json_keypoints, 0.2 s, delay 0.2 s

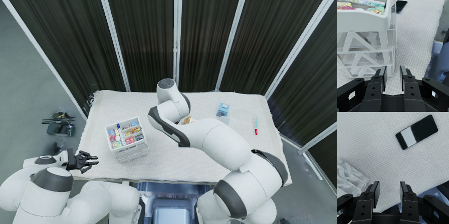R 383 6 328, 1 -2 -100, -50 -87 1, 30. L 219 427 179, 33 -75 -57, -92 -38 -4, 20. Camera -161 -24 1243, 56 3 -83, 3 -100 -2
{"right": {"points": [382.2, 7.4, 447.6, 395.1, 27.1, 327.4, 370.6, -16.0, 327.9]}, "left": {"points": [178.9, 517.3, 247.6, 200.5, 419.7, 178.2, 237.5, 435.1, 179.6]}}

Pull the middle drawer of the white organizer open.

{"right": {"points": [400.6, 62.4, 445.4, 406.4, 85.6, 325.2, 391.7, 38.1, 325.6]}, "left": {"points": [180.9, 526.5, 221.1, 198.6, 427.7, 152.4, 235.8, 442.7, 152.0]}}
